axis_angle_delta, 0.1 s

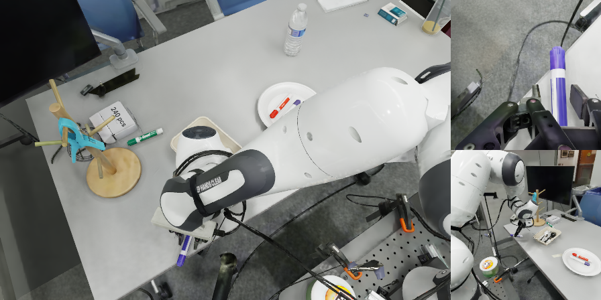R 426 429 28, -34 38 -86, 74 67 0, 39. Camera 265 411 827, 38 -24 -89, -53 -85 0

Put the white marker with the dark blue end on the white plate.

position: 0.6 0.5 -0.8; rotation: 0.03 -1.00 -0.03 0.5; gripper: 4.0
